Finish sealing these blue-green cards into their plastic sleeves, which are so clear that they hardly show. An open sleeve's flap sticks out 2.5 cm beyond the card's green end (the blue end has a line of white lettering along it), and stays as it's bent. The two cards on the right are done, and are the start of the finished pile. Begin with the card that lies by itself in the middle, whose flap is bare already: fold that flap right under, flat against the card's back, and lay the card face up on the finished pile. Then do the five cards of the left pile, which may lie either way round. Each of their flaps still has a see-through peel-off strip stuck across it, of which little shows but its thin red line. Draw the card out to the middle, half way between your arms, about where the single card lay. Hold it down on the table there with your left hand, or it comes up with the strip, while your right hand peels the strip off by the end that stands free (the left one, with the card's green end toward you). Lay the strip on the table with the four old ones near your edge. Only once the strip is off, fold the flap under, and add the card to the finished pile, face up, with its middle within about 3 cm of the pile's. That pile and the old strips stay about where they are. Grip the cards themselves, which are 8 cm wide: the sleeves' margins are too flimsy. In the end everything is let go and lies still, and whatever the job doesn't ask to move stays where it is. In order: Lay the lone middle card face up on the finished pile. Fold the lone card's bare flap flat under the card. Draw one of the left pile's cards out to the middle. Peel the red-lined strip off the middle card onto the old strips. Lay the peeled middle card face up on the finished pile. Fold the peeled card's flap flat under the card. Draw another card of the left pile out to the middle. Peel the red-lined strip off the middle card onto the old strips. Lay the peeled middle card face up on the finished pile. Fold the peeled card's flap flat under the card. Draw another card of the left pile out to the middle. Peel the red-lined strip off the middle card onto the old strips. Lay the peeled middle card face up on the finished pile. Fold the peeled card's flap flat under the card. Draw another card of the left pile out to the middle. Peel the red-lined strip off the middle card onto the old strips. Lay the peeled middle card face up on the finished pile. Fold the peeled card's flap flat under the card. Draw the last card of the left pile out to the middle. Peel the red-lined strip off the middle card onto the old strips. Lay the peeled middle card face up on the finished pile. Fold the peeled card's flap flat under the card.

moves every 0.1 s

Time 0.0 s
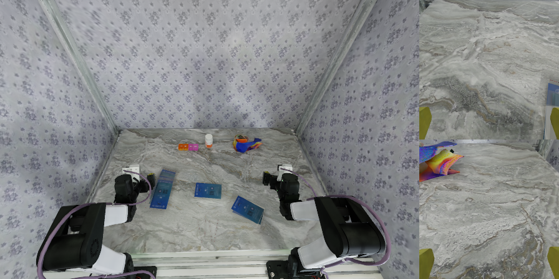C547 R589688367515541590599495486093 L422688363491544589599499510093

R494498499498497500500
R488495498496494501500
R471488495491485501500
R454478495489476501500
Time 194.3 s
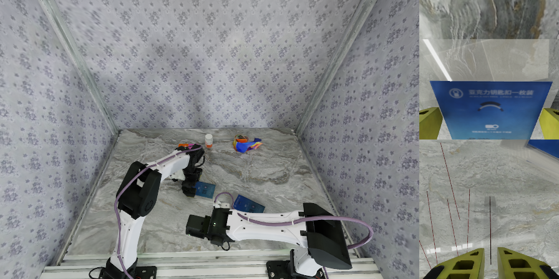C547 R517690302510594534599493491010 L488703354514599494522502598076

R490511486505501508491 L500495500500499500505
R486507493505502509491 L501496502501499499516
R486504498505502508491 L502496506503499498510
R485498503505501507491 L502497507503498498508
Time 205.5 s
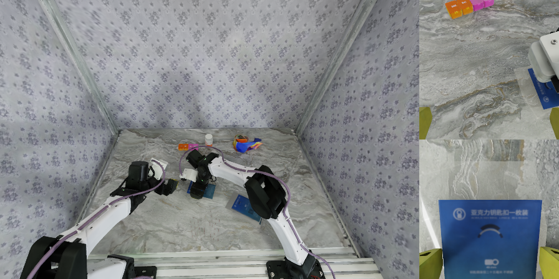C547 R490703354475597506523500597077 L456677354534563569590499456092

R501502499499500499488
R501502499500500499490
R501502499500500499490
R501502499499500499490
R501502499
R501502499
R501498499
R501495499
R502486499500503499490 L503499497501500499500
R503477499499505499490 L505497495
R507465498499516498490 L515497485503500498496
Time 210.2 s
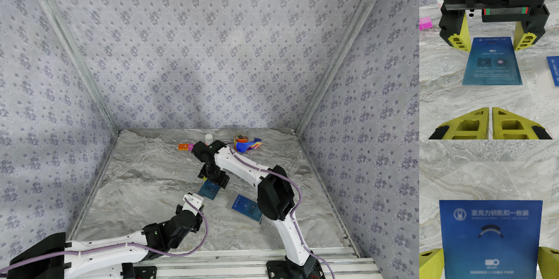C547 R510687352504600508589500455075 L495675324540544581589501455000

R499503501 L508500513
R498502502 L511499518
R498502502 L512503515
R498501501 L511508509500504498500
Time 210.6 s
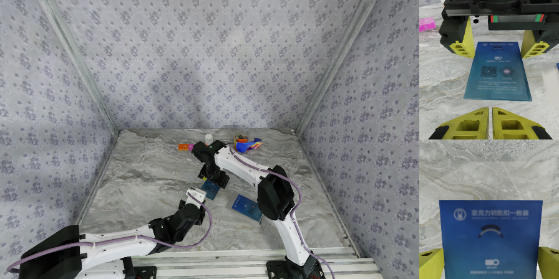C547 R510687352504600508589500455075 L496677330536545582591501459000

R499502501 L509517503500504498500
L507525500500504499500
L503530497500504499500
L500533495500504500500
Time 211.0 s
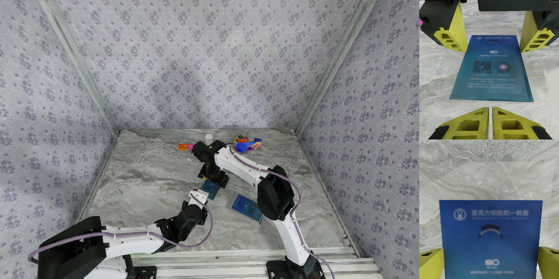C547 R510687352504600509589501455075 L499682331537544582591501458000

L501523497500504499500
L503514501501504499500
L506506507501504499500
L508506513500503500500
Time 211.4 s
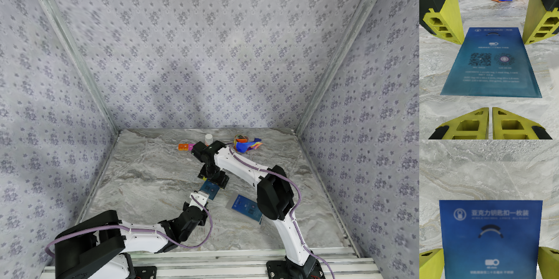C547 R510688352504600508589500455075 L499687333538544582591500458000

L509504512500503500500
L510500510500504499500
L508498504500505499500
L507497502501504499500
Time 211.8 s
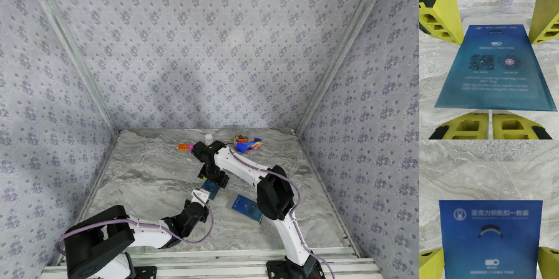C547 R510688353504600509589500455075 L500690336537545581591501458000

L507496501501504499500
L506496501501504498500
L506496501501503498500
L506496501501503498500
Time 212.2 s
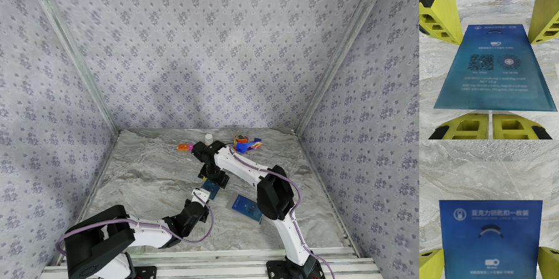C547 R510688353504600509589500455075 L500690336537545581590501457000

L506496500501503498500
R499499498 L505496500501502498500
R499499498 L504496500
L504496500
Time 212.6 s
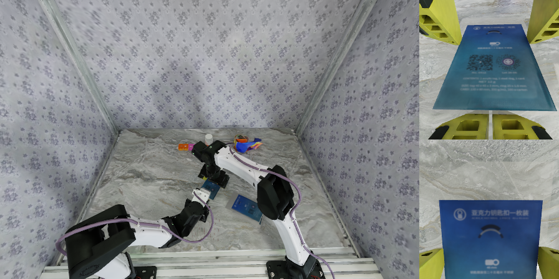C547 R511688353504600509589500455075 L500690336538545581590501457000

L503496500
L503496500
L502496501
L502496501
L502497501
L502497501
L501497501
L501497501
L501497501
L501497501
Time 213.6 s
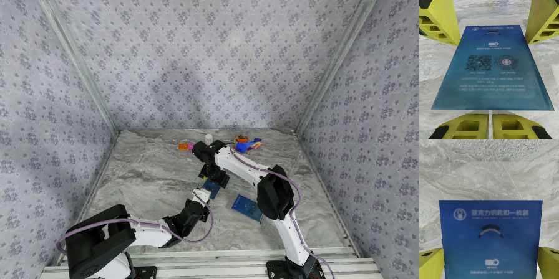C547 R511688353504600509589500455075 L501689336539545580590501456000

L500497501
L500498501
L501498501
L501498500
L501498500
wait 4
R501499502 L499499497
R502499504 L497499493
R504493509 L492499488
R506489513 L486500482
R512486509500492499490 L475502487498498502514
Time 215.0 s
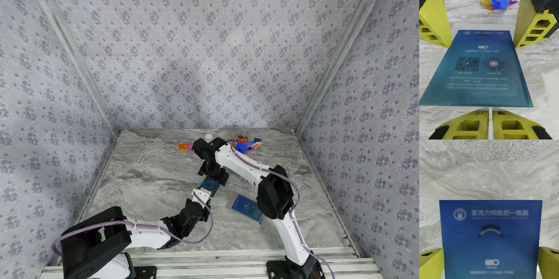C547 R510685354503600510589502455075 L502686336542541581589498455000

R519487502499485498490 L462509494495496505506
R532491488499471496490 L444517507492493509514
R539491478501459497490 L429524515488491512509
R544486471505446500490 L420532516484492515538
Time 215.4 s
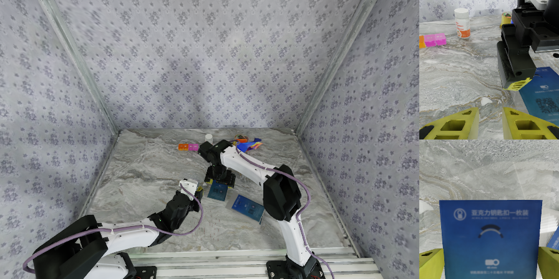C547 R520686348507600503598494479075 L489674344536533587593493464022

R540478477509437506490 L420537514481494517531
R538480480511432509490 L423541511478496516540
R537485482511429509490 L427542510476497515531
R533490483510431509490 L435536509476498512535
